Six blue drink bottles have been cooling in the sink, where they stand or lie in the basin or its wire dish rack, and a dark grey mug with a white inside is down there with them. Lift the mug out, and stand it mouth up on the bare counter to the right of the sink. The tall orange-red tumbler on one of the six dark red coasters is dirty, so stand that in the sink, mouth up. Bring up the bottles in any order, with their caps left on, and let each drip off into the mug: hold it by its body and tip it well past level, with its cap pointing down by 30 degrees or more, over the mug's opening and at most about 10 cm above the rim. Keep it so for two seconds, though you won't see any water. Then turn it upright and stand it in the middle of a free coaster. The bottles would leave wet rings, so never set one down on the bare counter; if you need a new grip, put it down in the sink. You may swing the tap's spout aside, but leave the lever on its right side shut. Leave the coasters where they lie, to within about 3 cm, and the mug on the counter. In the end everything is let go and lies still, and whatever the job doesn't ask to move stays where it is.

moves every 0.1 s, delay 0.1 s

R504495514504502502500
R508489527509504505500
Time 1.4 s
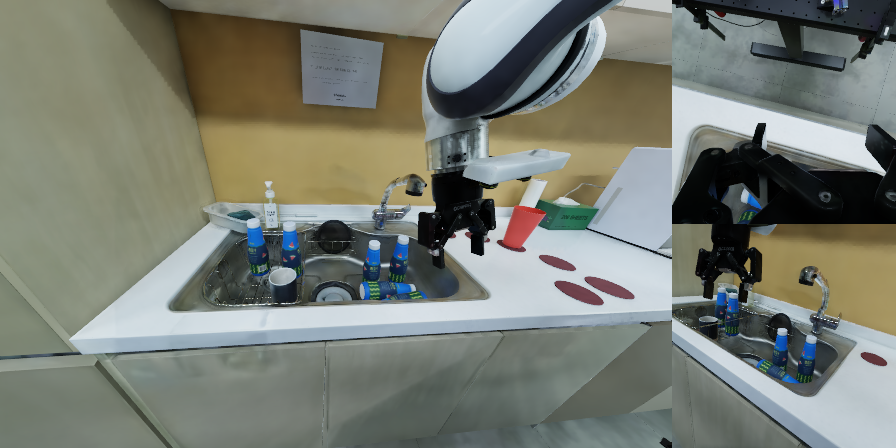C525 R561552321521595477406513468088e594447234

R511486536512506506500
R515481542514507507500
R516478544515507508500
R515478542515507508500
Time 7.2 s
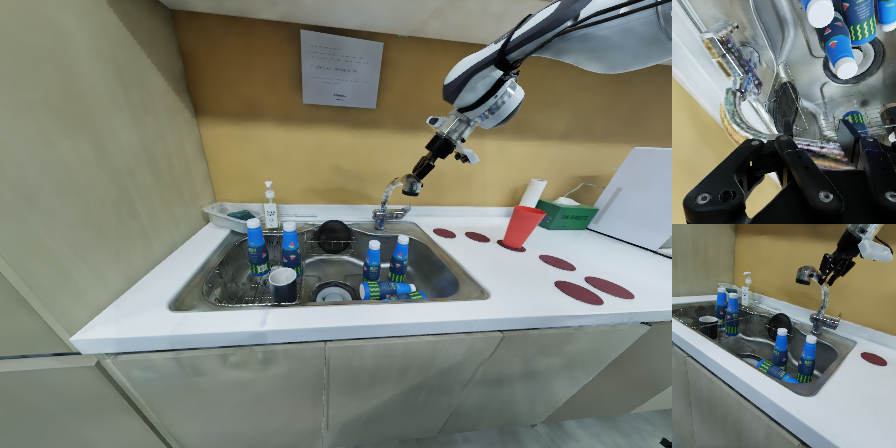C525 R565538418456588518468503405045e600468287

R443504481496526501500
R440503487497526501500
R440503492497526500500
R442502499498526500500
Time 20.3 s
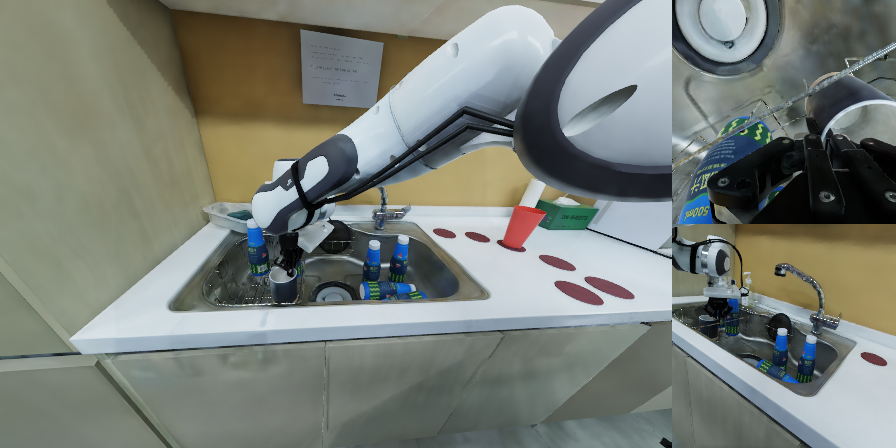C525 R469601369494600502460500408006e553492288

R513425484492498512494
R521428480491495513494
R535437479491492513494
R545444479492490512494
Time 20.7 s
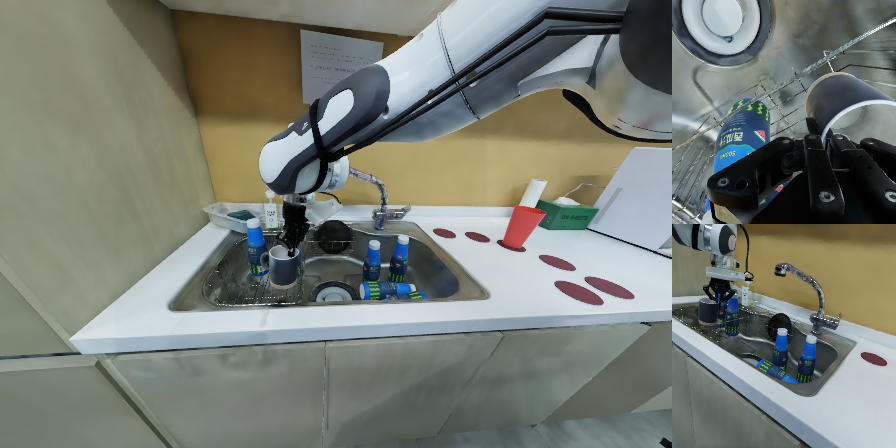C525 R474579367484599497460490409006e562479285

R549456481494489509494
R549465483495488507494
R541473484497489506494
R538477486498488505494
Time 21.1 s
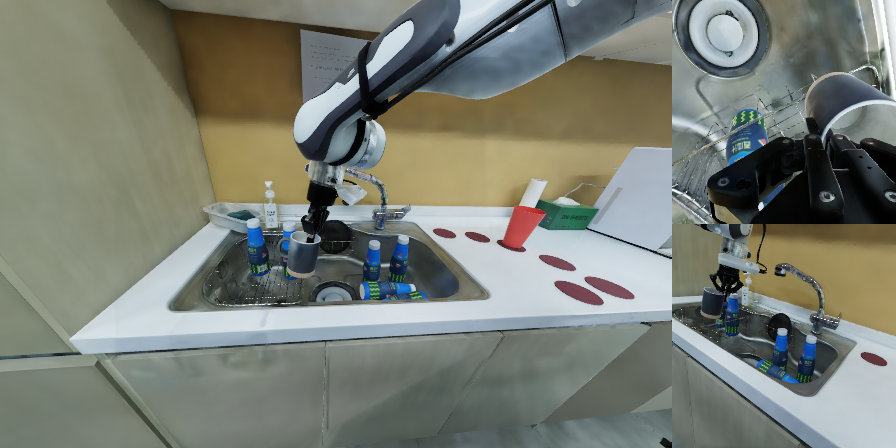C525 R488570365480598491467485407006e572469281

R538479487498488505494
R534480489498489505494
R536480491499489505494
R538481493499488505494
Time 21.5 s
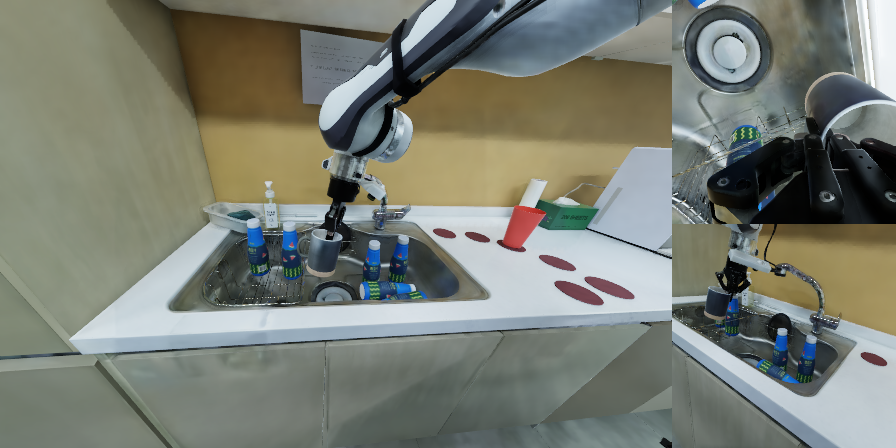C525 R501566363480597488476483404006e578464277

R534482493500489504494
R536482494500489504494
R536482494500489504494
R535483494500489504494
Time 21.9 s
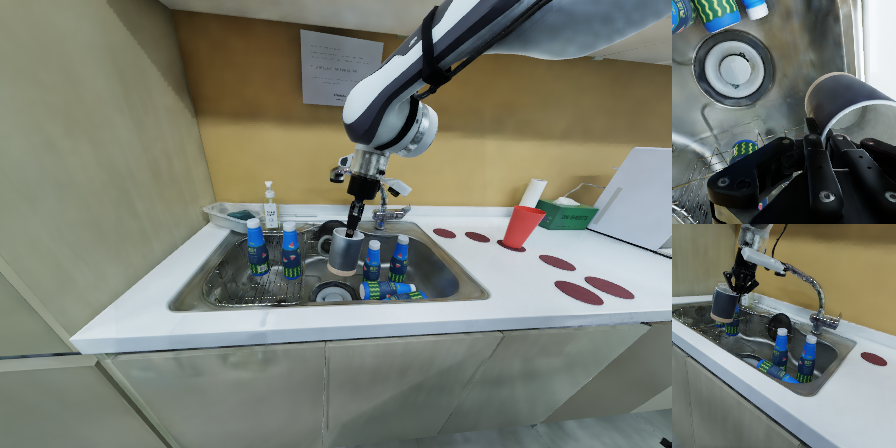C525 R514564363481597487484484403006e583460273

R536483495500488504494
R537484496501488504494
R539485496501488504494
R542485497501488504494
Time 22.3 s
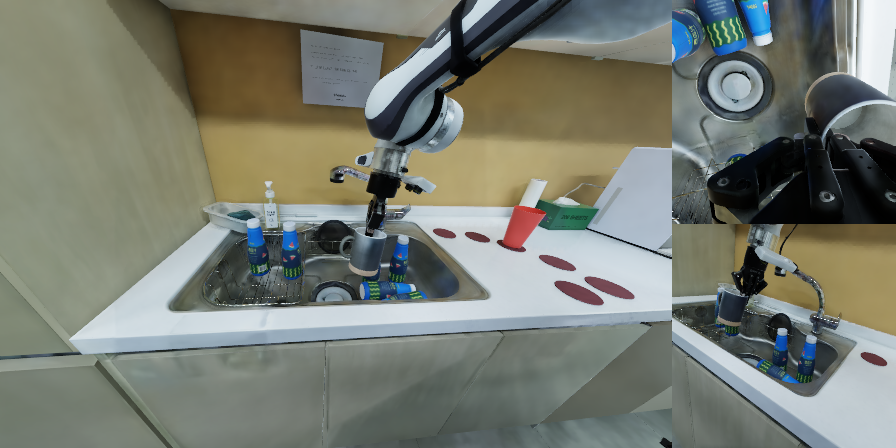C525 R527563362483597485492484402006e587457270

R537486497501489504494
R537486498501489504494
R537486498502488504494
R533487498502489504494
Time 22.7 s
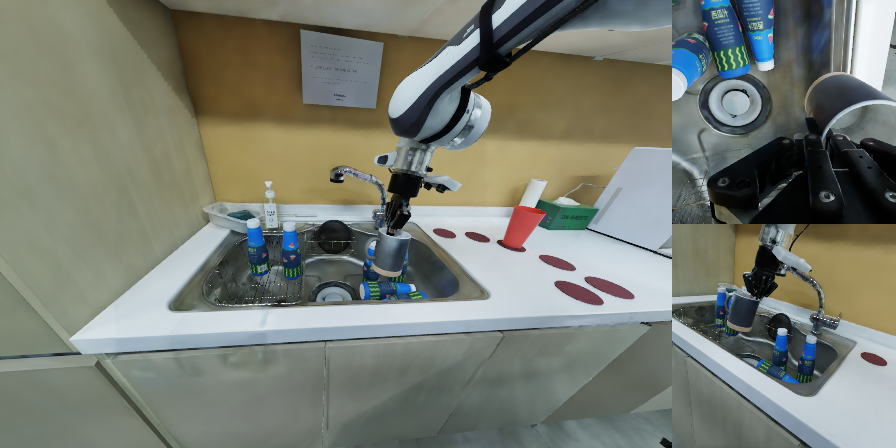C525 R541562361485598485501484401006e591454266

R536487498502489504494
R538487499502488503494
R535488499502488503494
R537488500503488503494
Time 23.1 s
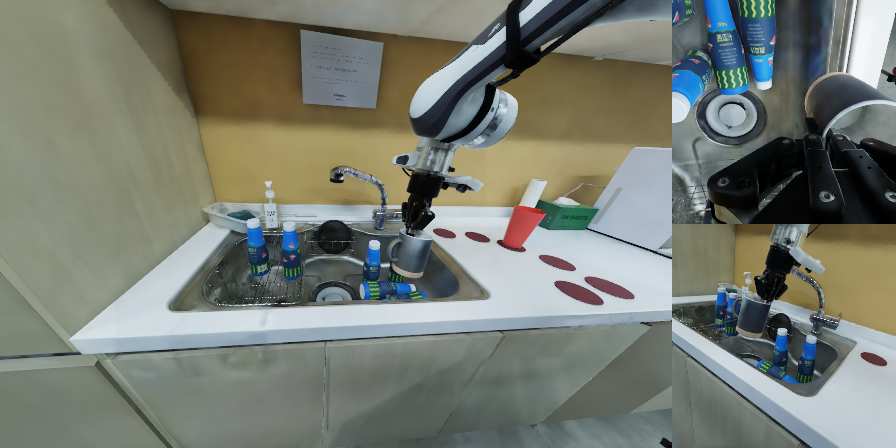C525 R553561360486598484509486401006e593453263

R539489500503488502494
R536489501503488502494
R538489501503488501494
R539489501503488501494
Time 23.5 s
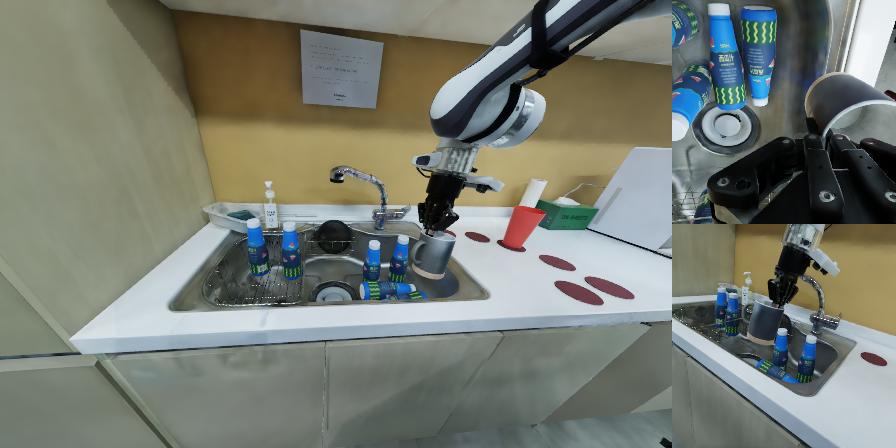C525 R567561360487598485518487402006e596451259

R542490501504488501494
R543490502504487501494
R545491502504487501494
R545491503504487501494
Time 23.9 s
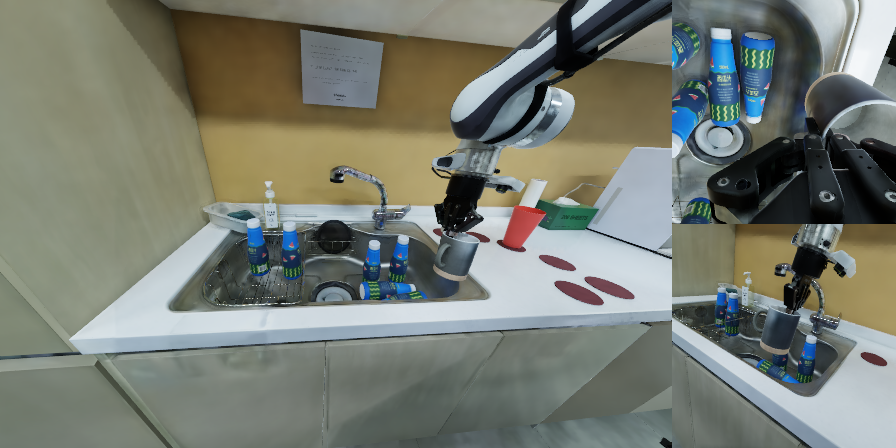C525 R579561359489598486525489404006e597451257

R541491503504487501494
R542492504505487501494
R543492504505487501494
R539492506505488501494
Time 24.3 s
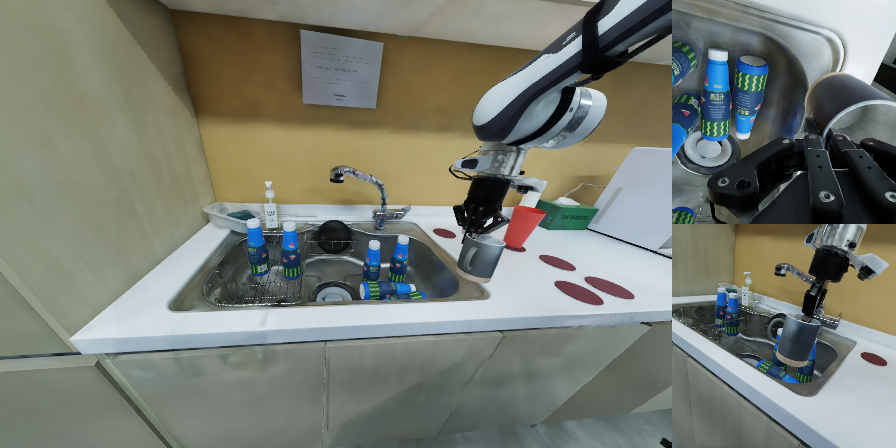C525 R594561357491599486535490407006e600450255

R540493507506488500494
R542494508506488500494
R540494508506488500494
R542494508506488500494
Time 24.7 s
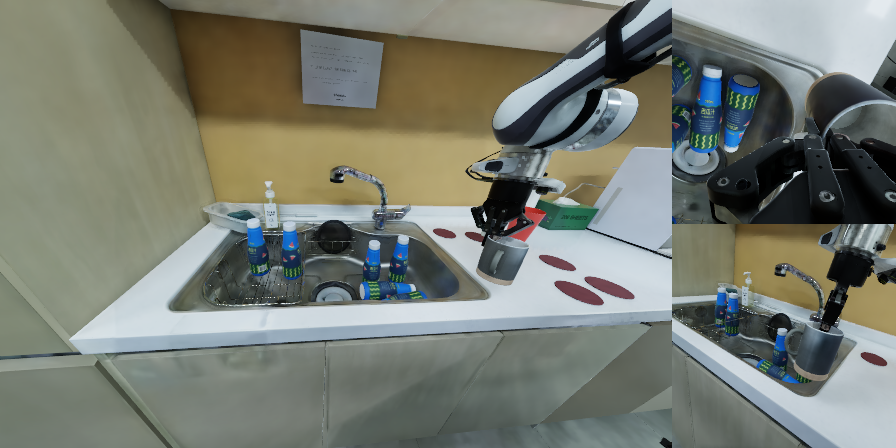C525 R607562357493599488543492410006e602450254

R544494508506487500494
R541494509506488500494
R542495509506488500494
R543497509506487500494
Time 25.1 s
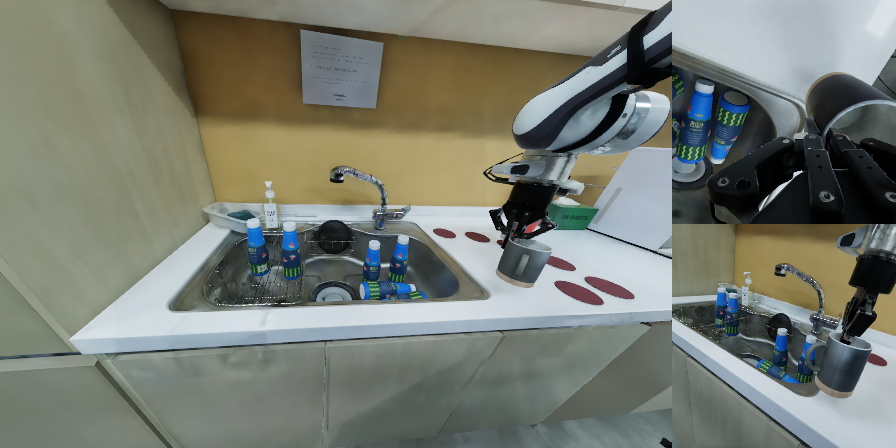C525 R619563356494599490549494413006e603450254

R545500510506487499494
R547504510506487499494
R544505511506488499494
R536512512505489500494
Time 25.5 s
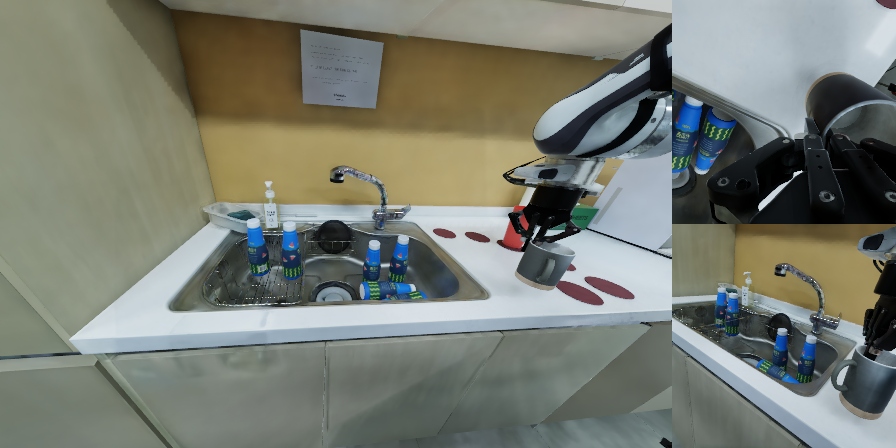C525 R633564355496600493557497418006e605450254

R527515514504491500494
R520517515503492500494
R515515515503493500494
R511512515503494500494
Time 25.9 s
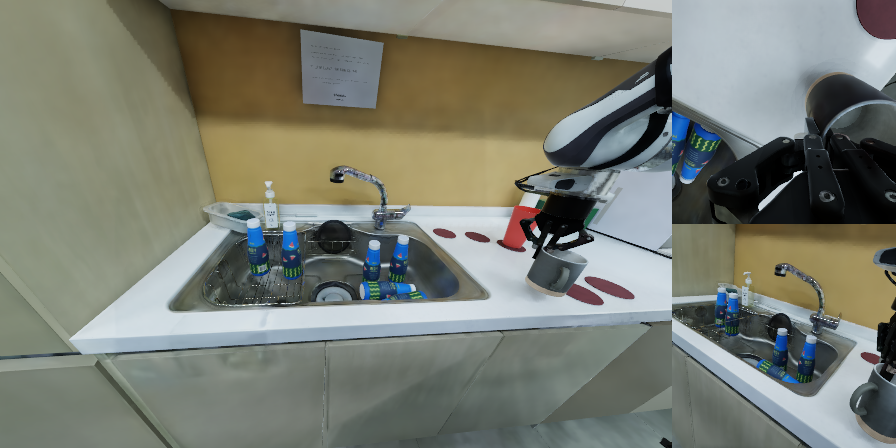C525 R639569355496600494561498421006e607450256

R508510515503495500494
R506507515503496500494
R505506515503496500494
R505505515503496500494
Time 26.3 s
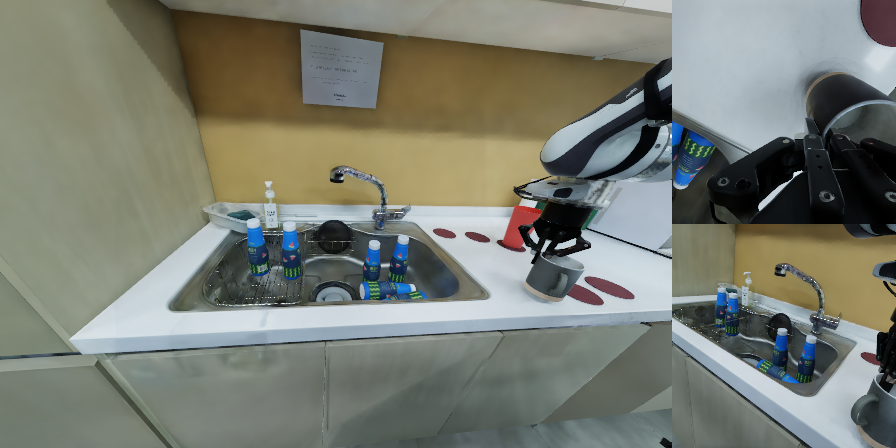C525 R641573355497600494562498422006e608451258

R505503514503496500494
R504503514503496500494
R504503514502496500494
R504502514502496500494
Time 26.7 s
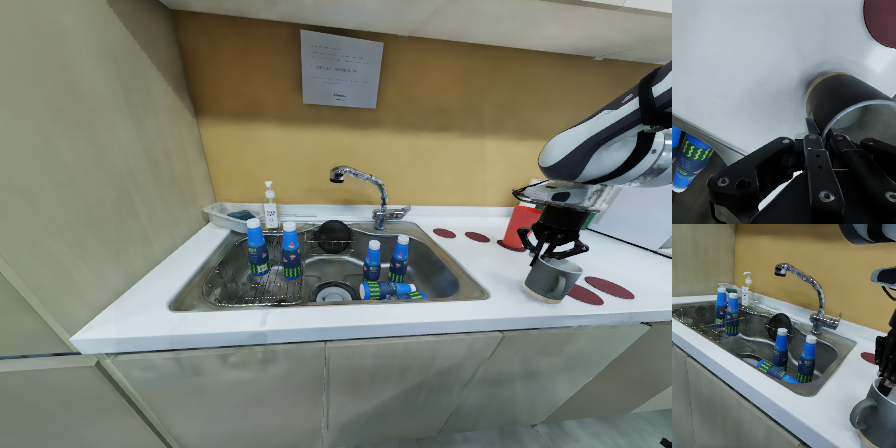C525 R641575355497600495562498422006e608452259

R504500515503496500494
R504499515503496500494
R504498515503496500494
R504497514503496500494
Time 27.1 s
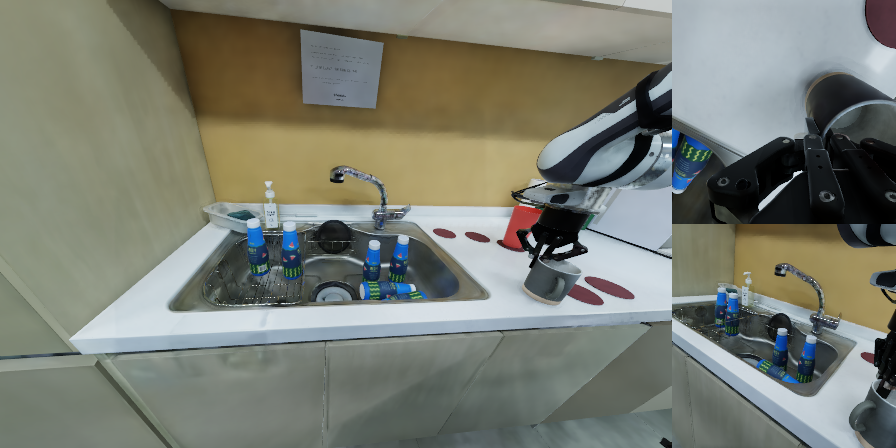C525 R641576355497600495562498422006e608452260

R504497514503496500494
R504497513502497500494
R503498511
R502499508
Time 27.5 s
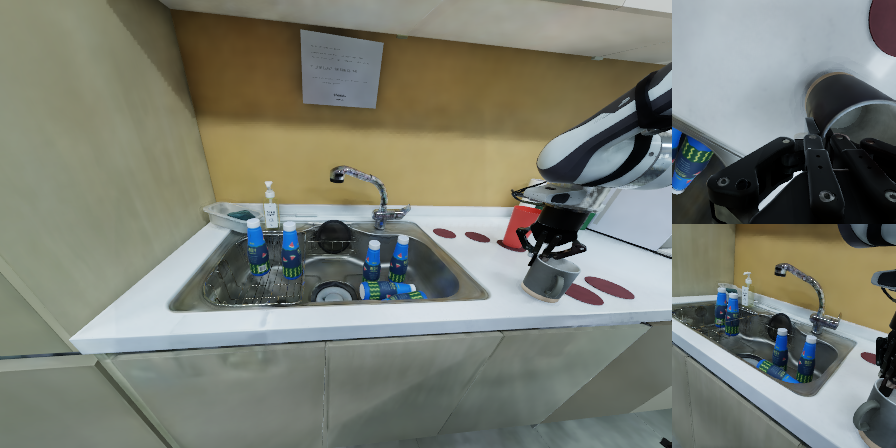C525 R642575357498600497564499423006e608452260

R500500505
R499500502
hold
R498499499
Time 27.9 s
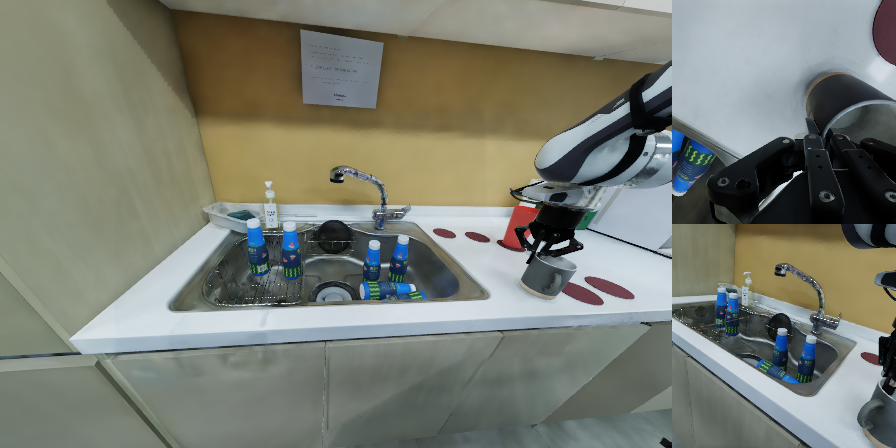C525 R642575359498600497565499424006e609452261

R498499498
R498499498
R498499498
R498499498
R498499498
R499499498
R499499498
hold
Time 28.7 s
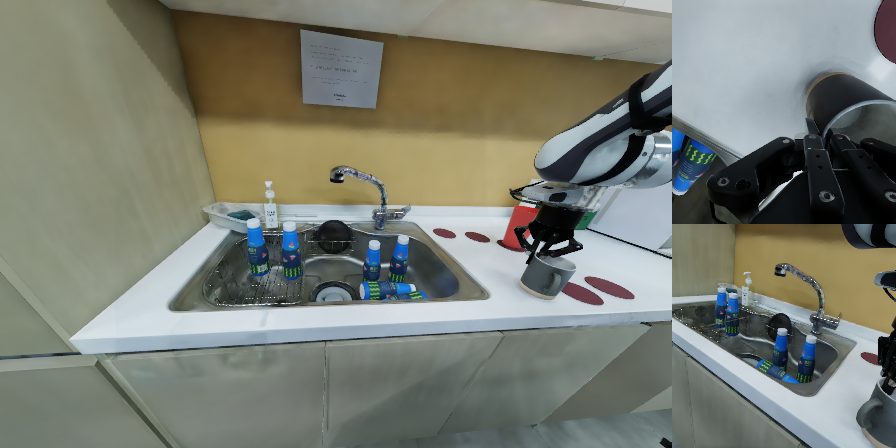C525 R642576359497600497565499424006e609453262

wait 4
R500501499
R500505499
R500508499
R500511499
R500513500
R500500500
hold
hold
hold
R500500500500500500539
R500500500500500500539
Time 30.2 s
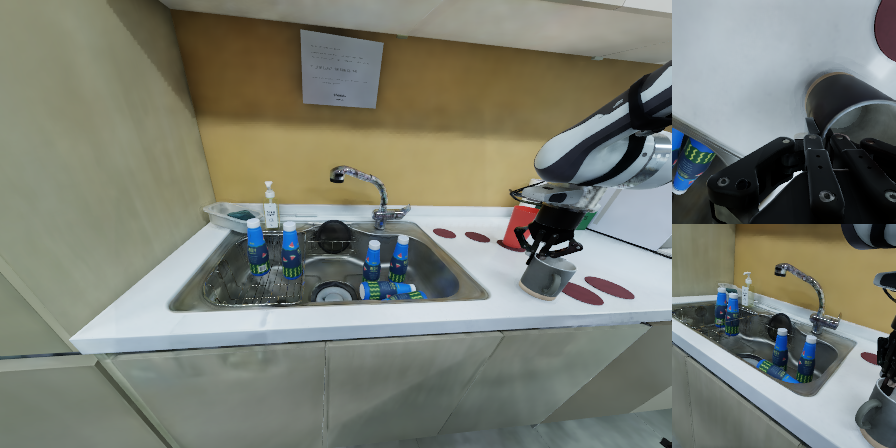C525 R642576358497600496565499424007e609453262

R500500500500500500537
R500502499500500500527
R497483499499500499518
R494463500500499497508
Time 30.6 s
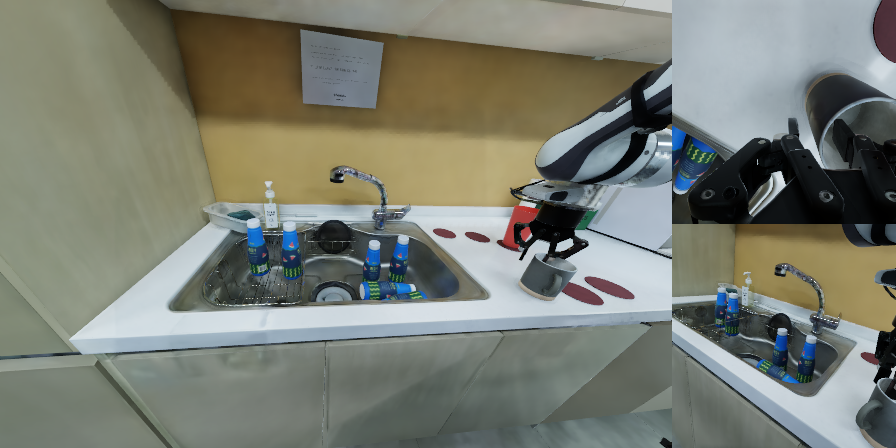C525 R642575359497600497565500424045e608452260

R482458504501498492540
R471461507503496487540
R464471507504496484540
R457489506505496485532
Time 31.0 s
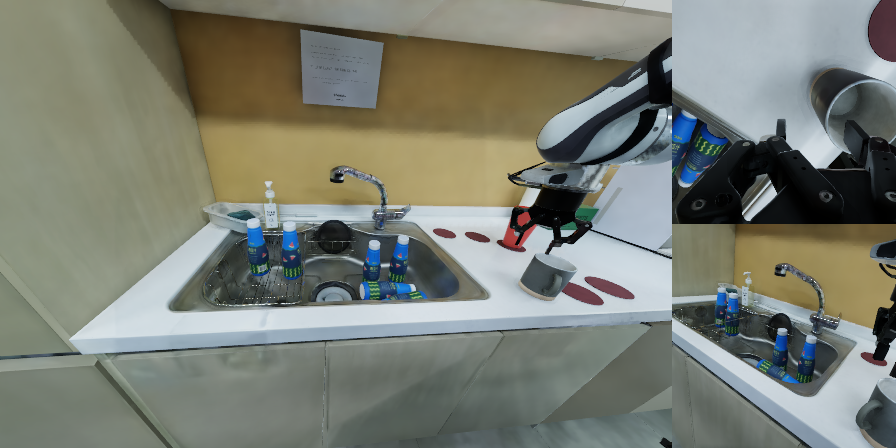C525 R637563361503600499567497426060e606450256

R456502505506497486522
R460510506507498488513
R461515507508498489500
R460516509508497489500
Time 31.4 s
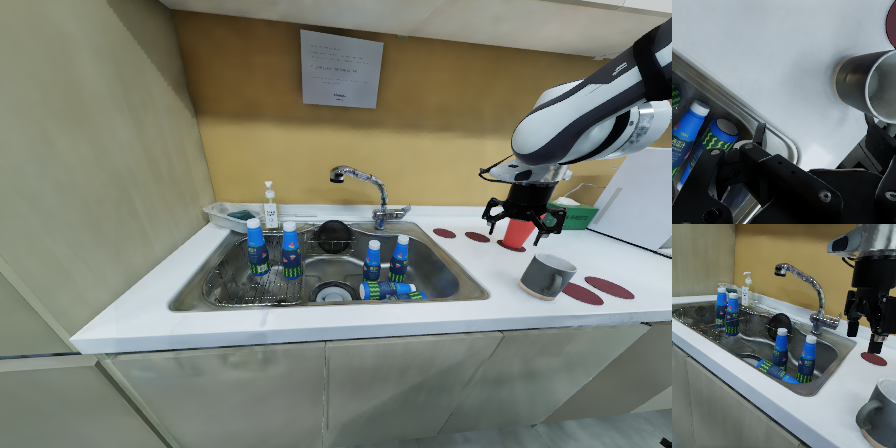C525 R622562363517598504570491429087e601449252

R462515509508497490500
R460516510508497491500
R458517511509497492500
R460518511508497493500
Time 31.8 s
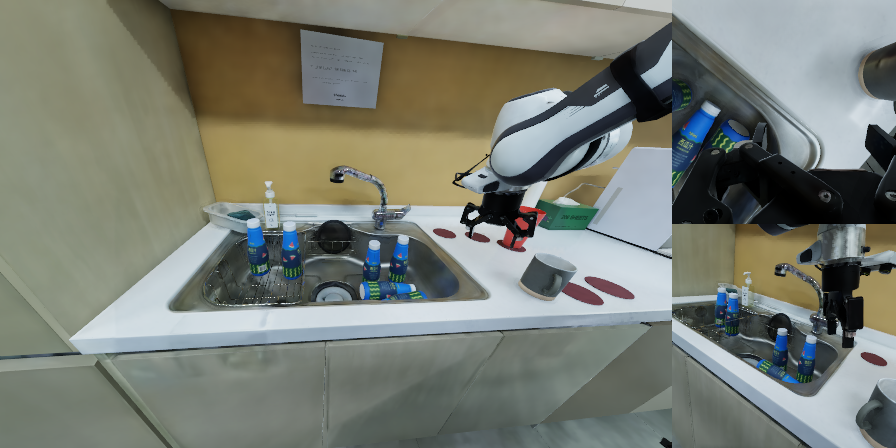C525 R611565365525596510571489430087e599449252

R459521512508496494500
R457523513508496494500
R459524514508496494500
R456525515508495495500
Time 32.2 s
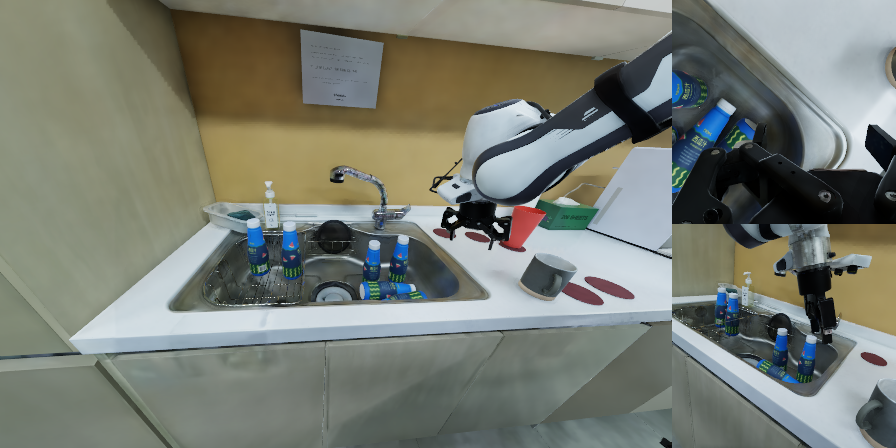C525 R600568367531593518573489433087e597449253

R455526515508495495500
R457525515508495496500
R456525517508496496500
R455526519509495496500
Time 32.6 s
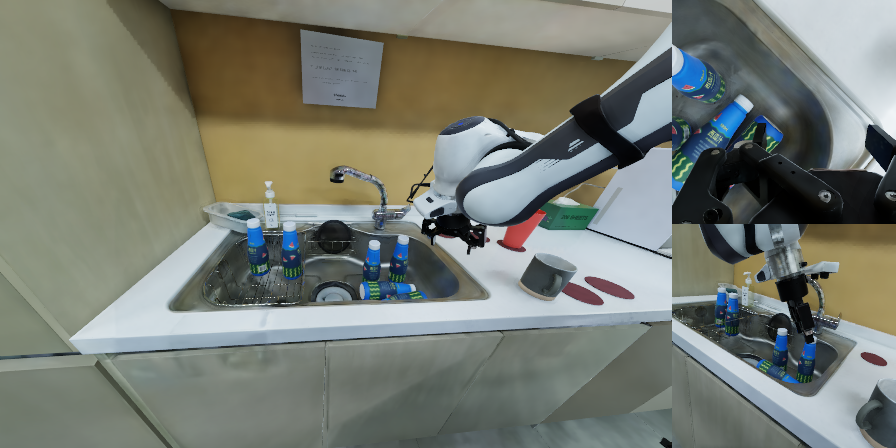C525 R588574369536590525575488435087e595451258

R456525521509495497500
R454528522509495497500
R452529522509495497500
R453529522509495497500
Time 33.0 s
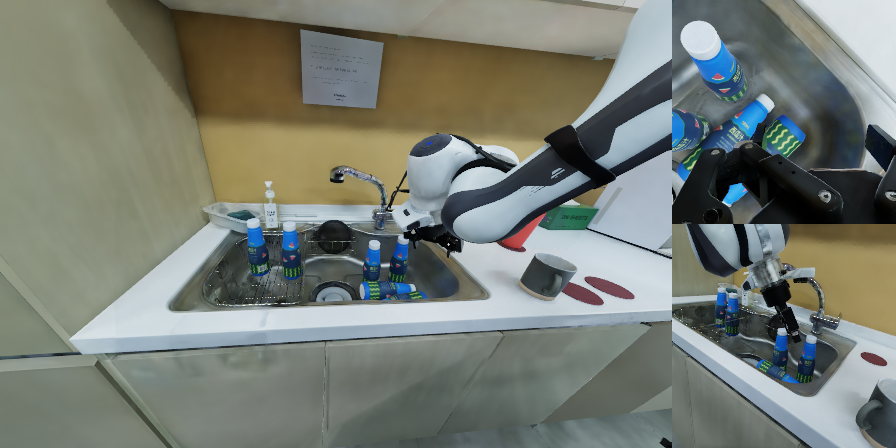C525 R575579373539585535578489439087e591454265

R454530522510496497500
R455530522510496496500
R455531524511496496500
R454533524511496496500
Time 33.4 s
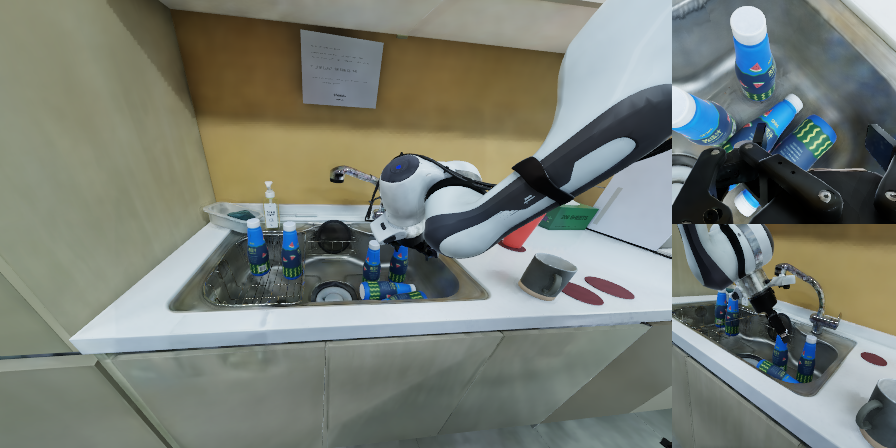C525 R564585376540580544580492441087e588458271

R458531523510496496500
R459532524511497496500
R460532525511497496500
R461532524511497496500
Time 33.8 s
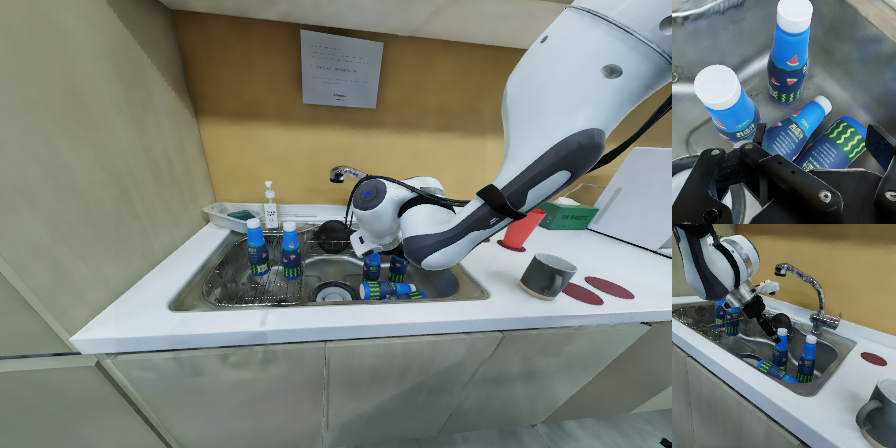C525 R552591381542573554582494444087e581464279

R471526519508497497500
R474525517508497498500
R478522516507497498500
R479520515507498498500
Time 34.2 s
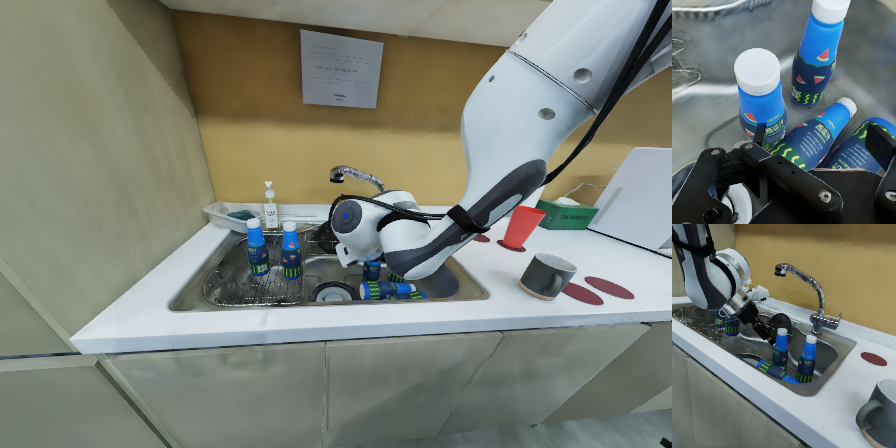C525 R544596385543568559583496445087e575470284

R480519513506498498500
R481518512506498498500
R483517510505498499500
R485516509505498499500
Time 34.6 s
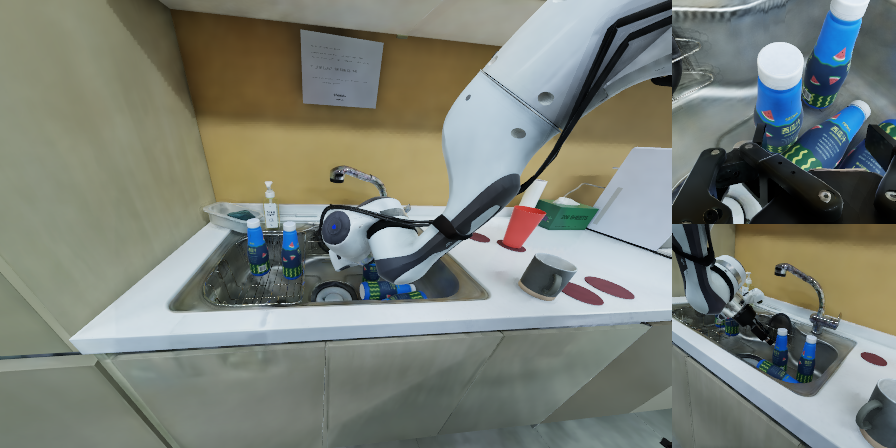C525 R541598387543565562584496445087e573473286

R487516509505498499500
R488515508505498499500
R489515507504498499500
R489514506503498499500
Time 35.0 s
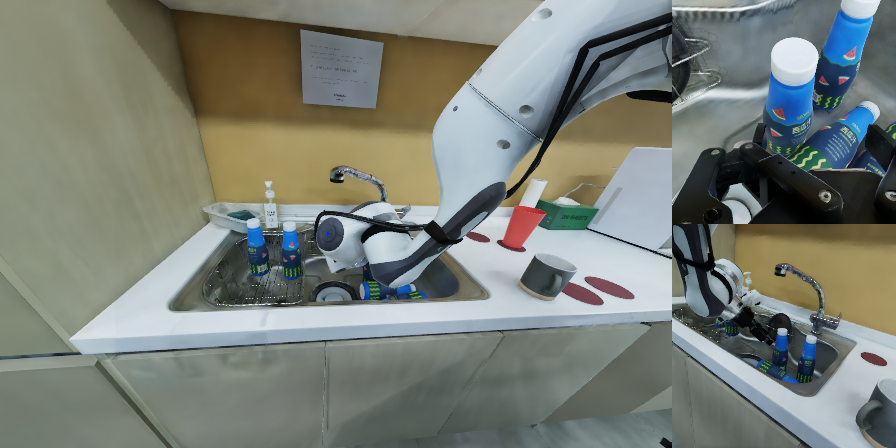C525 R538600389544563564584497446087e570476287

R491512505503498499500
R492511504503498500500
R494511504503498500500
R495510503
